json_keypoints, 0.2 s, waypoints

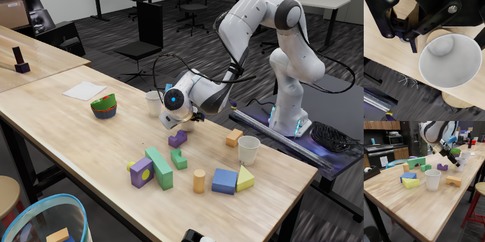R 458 -179 51, -57 -48 -67, 64 -77 0, 89. Camera 1161 683 745, -52 -67 -53, -79 62 0
{"arm": {"points": [526.2, -121.3, 131.1, 423.0, -137.2, 50.7, 492.7, -220.5, 51.1]}}

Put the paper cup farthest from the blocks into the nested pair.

{"arm": {"points": [526.2, -121.7, 134.1, 426.5, -142.0, 54.5, 487.2, -215.5, 54.4]}}
